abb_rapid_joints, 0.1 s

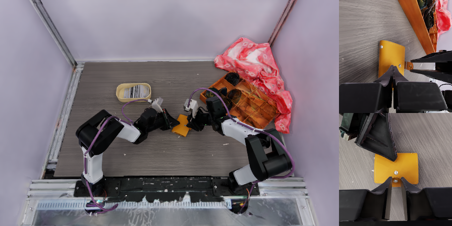R joints 19 85 38 1 -36 -31, 292 -111 59, 33 74 -58, 91 -41 -1, 20. L joints -42 114 43 47 11 -52, 312 -54 37, 54 -75 -38, -25 -58 78, 0. Camera -158 -29 966, 49 1 -87, -1 -100 -2
T_ROB_R: MoveAbsJ [19.3,85.2,38.3,0.5,-36.4,-31.4], vmax, fine, tool0;
T_ROB_R: g_MoveTo 20.0;
T_ROB_L: MoveAbsJ [-41.8,113.7,43.2,47.5,11.2,-51.9], vmax, fine, tool0;
T_ROB_L: g_MoveTo 0.0;

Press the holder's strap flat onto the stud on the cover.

T_ROB_R: MoveAbsJ [20.1,86.9,39.2,1.5,-35.6,-30.7], vmax, fine, tool0;
T_ROB_R: g_MoveTo 18.7;
T_ROB_L: MoveAbsJ [-41.6,114.0,43.2,45.0,11.1,-51.3], vmax, fine, tool0;
